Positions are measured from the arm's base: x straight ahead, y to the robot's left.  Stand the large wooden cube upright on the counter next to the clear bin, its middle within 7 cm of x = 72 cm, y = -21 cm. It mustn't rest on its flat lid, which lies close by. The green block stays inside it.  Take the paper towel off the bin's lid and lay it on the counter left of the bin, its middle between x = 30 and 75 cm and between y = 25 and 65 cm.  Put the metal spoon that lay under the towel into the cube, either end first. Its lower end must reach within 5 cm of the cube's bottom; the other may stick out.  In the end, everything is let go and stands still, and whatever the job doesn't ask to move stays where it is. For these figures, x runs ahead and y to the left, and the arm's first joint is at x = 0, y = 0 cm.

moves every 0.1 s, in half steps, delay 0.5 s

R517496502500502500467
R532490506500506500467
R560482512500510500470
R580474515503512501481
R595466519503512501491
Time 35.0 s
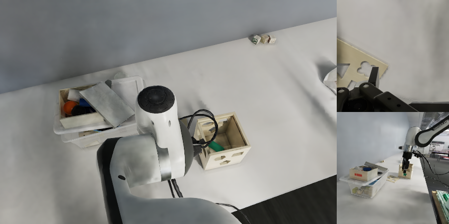C558 R489674319493599511418500443088e518561205

R599462517502512499500
R600460516502512499500
R598460515502512499500
R596460516502510499500
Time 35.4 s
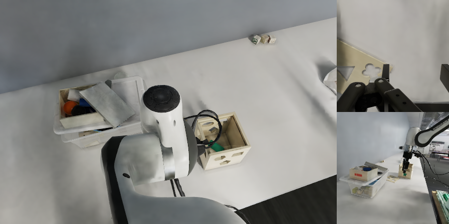C558 R494673320493599511416500446055e519561205

R596462516500510500500
R596462516499510498500
R599462517499512498500
R600464519501512497500
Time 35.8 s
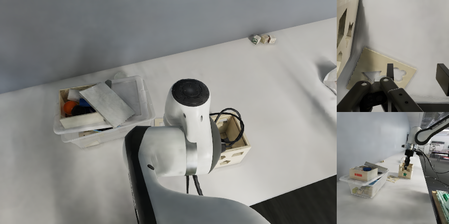C558 R508670323493599513412500453055e520561203

R600466519501512497500
R600468520499510498500
R600470520499510498500
R601470522498512496500
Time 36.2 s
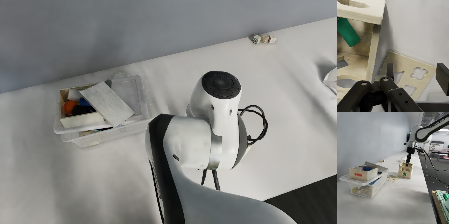C558 R521665325493599514409499460055e520562202

R598472524496512497500
R573478519496508497500
R566480518496506497500
R557482515497504499500
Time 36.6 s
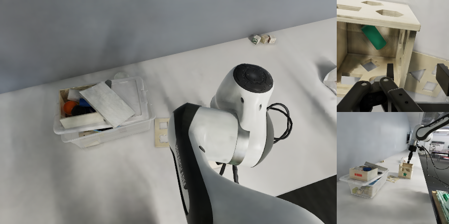C558 R534661327494598517406500466055e521562203

R557482514497504499500
R551484512498504501500
R544486511
R535486511498504501500
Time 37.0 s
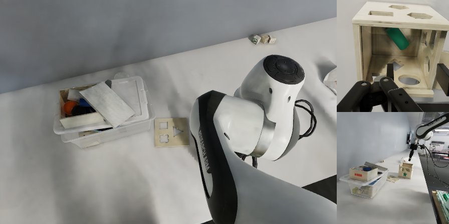C558 R545657329495598517404500472055e521561205

R531488511
R528488510
R527488509
R527488509498502501500
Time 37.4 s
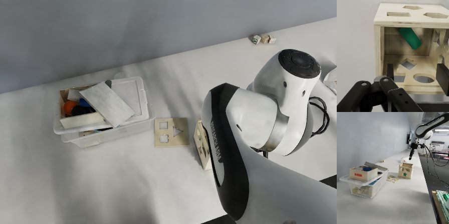C558 R552656330496598517403501475055e521561208

R524490508
R519492506
R513494504
R509494504
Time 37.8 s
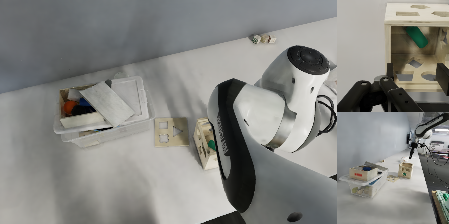C558 R555655331497598517403501476055e522561209

R509494504
R508494503
R506496504
hold
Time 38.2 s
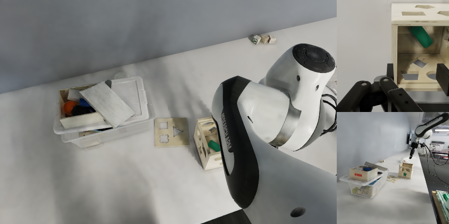C558 R557654332497598517403501478055e522561210

hold
hold
hold
hold
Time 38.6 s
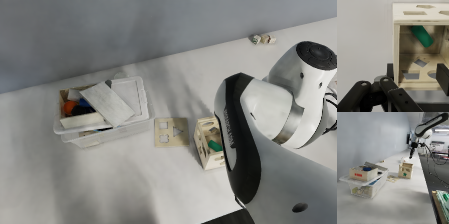C558 R558654332497599517403500477055e521561211

hold
R502512504
R506524508
R514546515
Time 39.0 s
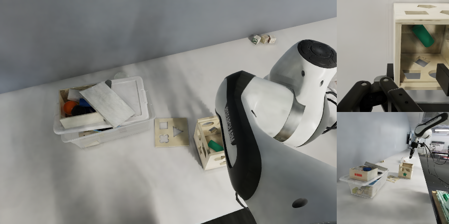C558 R559654332496599516403500477055e521561212

R521562523
R522576529502502499500
R520584530
R512588528
R505588527
R498580521
R496572518
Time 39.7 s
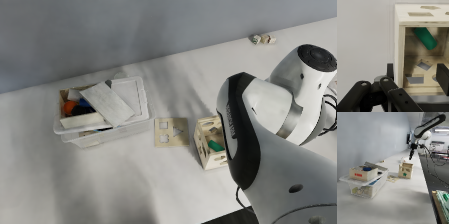C558 R561660334495599515403499477055e521561217

R495548512505500497460
R497528508505500497460
R497512504506500499460
R496504502506500499460
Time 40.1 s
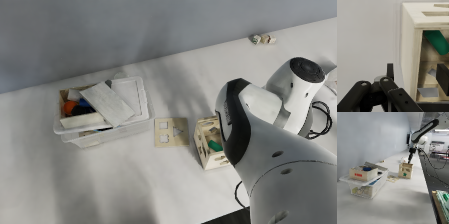C558 R562672337495599515402499478055e520562226

R496502502506500499469
R494502501506500499479
R496502500504500498489
R495502498502500499489
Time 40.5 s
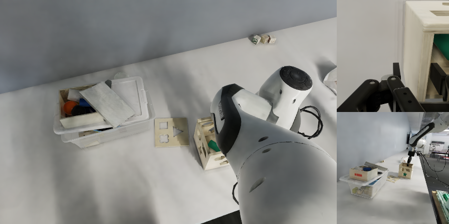C558 R562678338496599514402499478031e520563231

R494502496502500499489
R494502496
R494502496
R495502496
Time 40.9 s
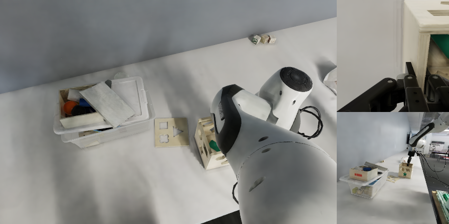C558 R563678339496599516402500478011e520563231

R495502496
R498484496
R498468496
R500444496
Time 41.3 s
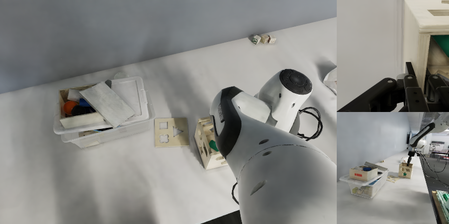C558 R562678339497598518402500478011e520563230

R501422497
R503426501
R505434504
R507450505
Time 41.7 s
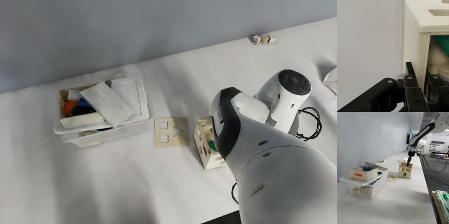C558 R562678339497598517403501477011e520562229

R508462507
R511468508
R511470508
R509472509
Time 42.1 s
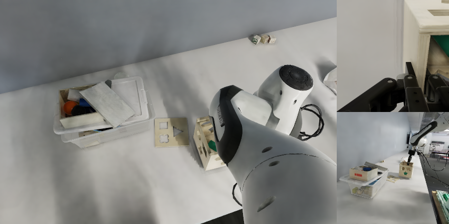C558 R561673338496598517403500476011e520562226

R507478505
R505488502
R504496500
hold
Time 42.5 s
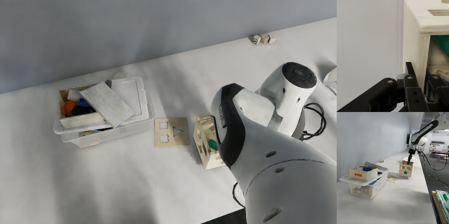C558 R561671338496599517403500477011e521562225

R499504498
R498504501
R498504501
R500504500
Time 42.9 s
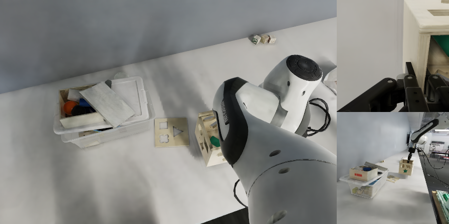C558 R562668339496599517402500478011e521562224

R500504500
R502504499
R500504500
R500504500
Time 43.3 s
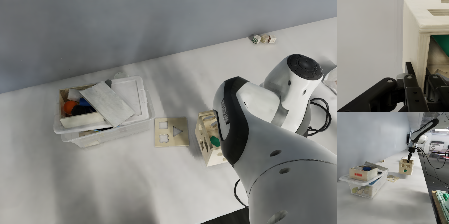C558 R562668339497599517402500478011e520562225

R491504514
R483504529500498500490
R468504552500496500490
R460502575
R453500592501496502490
R450502600501496502490
R451502602501494502490
R452502599
R454500598499494503490
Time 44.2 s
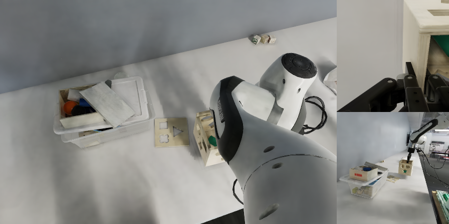C558 R559668342497599516403501476011e519562228

R454498598499494503490
R454498598501494502490
R452498599500492500490
R452498599500492500490
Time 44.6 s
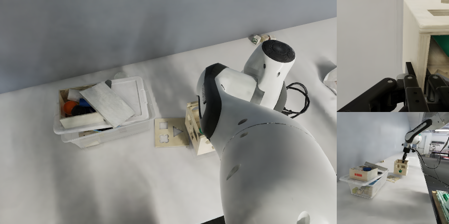C558 R551669354496599517404501473011e517564237

R452498599499494503490
R450498600501494502490
R453500601501494502490
R450500600501494502490
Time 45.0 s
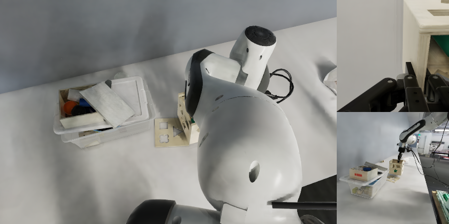C558 R544669366496599516404501471011e514568246

R450500600501494502490
R450498600501494502490
R451498602
R451500602501494502490
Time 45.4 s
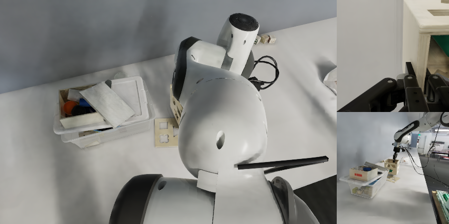C558 R537669377495599516406501467011e511572255

R454502598
R467502580
R474512567501496502490
R479518556
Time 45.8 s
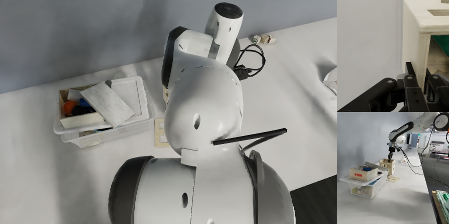C558 R530670389495599516407501464011e509579264

R480522549
R481520541
R483518533
R486514525
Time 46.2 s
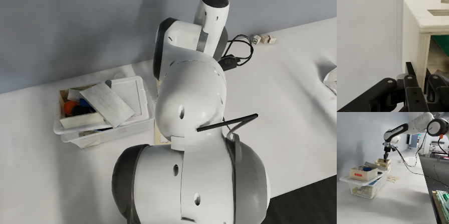C558 R524671399495599515408501462011e507586272

R488512520
R489512517
R489512517
R490516516
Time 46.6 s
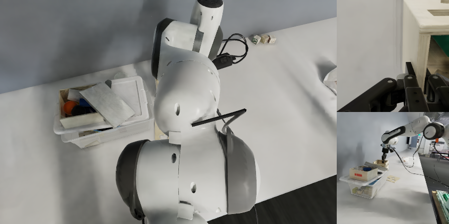C558 R523675403495599515408501461011e507590276

R490514516
R490514516
R490512516
R490510516
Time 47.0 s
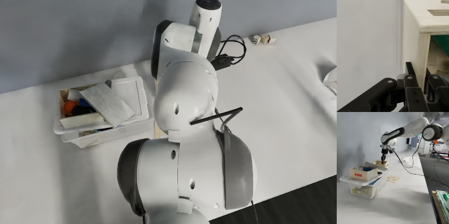C558 R523677404495599515408501461011e507592277

R492508515
R493508513
R496508506
R497508504
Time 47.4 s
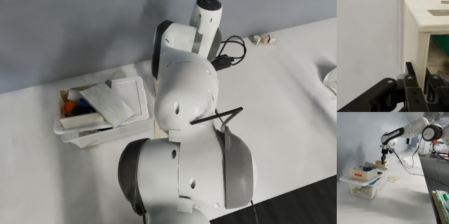C558 R522678404494599515408500461011e507592278

R500508500
R502508499
R501508497
R501508497
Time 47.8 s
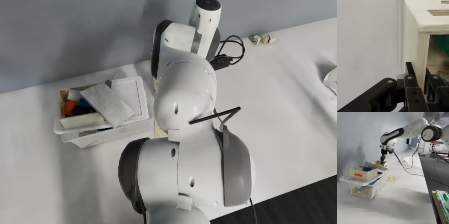C558 R521678406493599516408500461011e507593278

R501508497
R501508497
R501508497
R501508497
R501508497
R501508497498498501534
R501506497498498501534
R501506497498498501533
R504492498500500500523
R504450495502500499514
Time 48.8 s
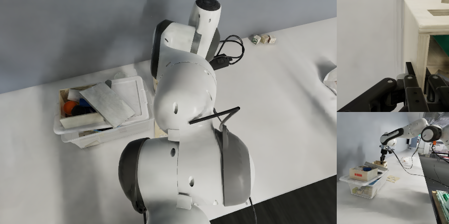C558 R521678406493598516408500461011e507594279

R506416490502500499505
R504378478
R505350461
R490362442502500495515
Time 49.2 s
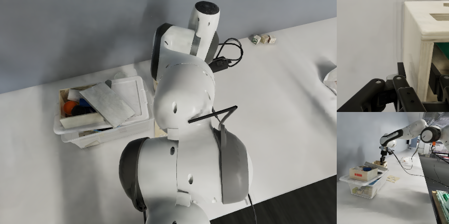C558 R521682406493599515408500460041e507594279

R477384429503502489515
R458424414506502486512
R443454403508502485500
R436472398510504484500
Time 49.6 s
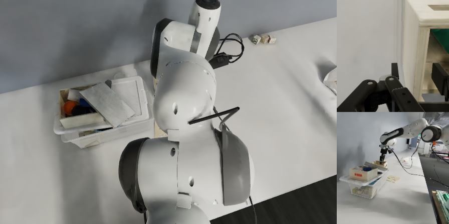C558 R520672407492598518409500459045e507592277

R438478392511504486500
R443476390511504486500
R445474389511502487500
R448472390513502486500
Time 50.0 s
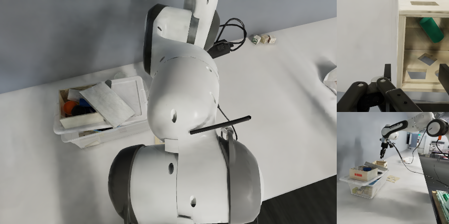C558 R515659402497597522410507458060e505583269

R447472392513502486500
R448474394514502488500
R447474397514502488500
R448476399514502488500
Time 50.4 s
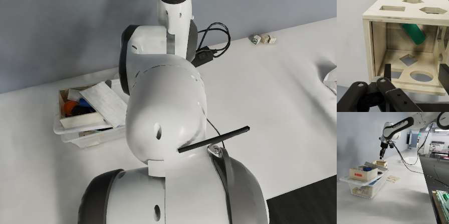C558 R504657393505596528411517458060e502574257

R447476401516502487500
R445476402517502489500
R444476405517502489500
R447474406515502490500
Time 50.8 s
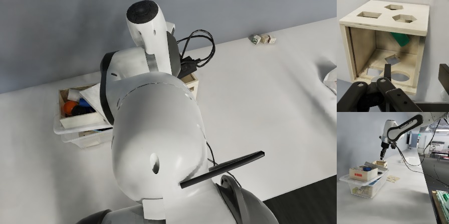C558 R494655382512593535413527458060e502568245

R449474409517502489500
R452474410516502487500
R454474411516504487500
R456474410515504486500
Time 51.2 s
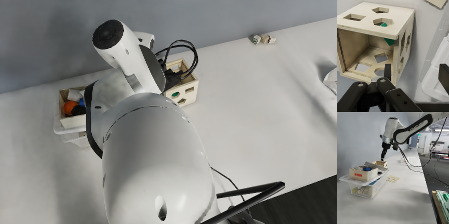C558 R484653372519589542416537459060e505564236

R460472413515506486500
R462470414517506485500
R463470415519506484500
R464468417519504484500
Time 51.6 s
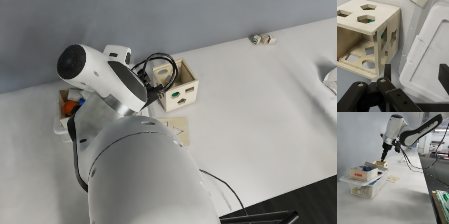C558 R472651362523584549420545461060e507562229

R463468420519504484500
R465468423519506484500
R468466429520506483500
R486470446518506486500
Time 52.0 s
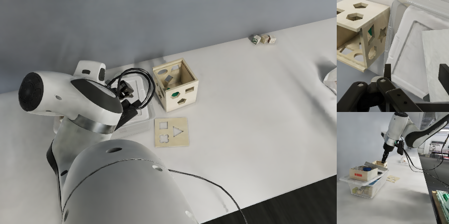C558 R462650352528579554423552463060e508561224

R492470454516506487500
R498470461515506490500
R500470464515506490500
R500470466516506492500
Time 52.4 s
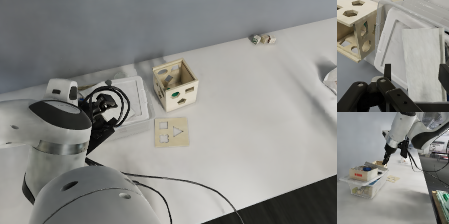C558 R451648341532574560428560465060e507561220

R503470471514506493500
R508472476514506493500
R511472481512506494500
R511472483512506494500
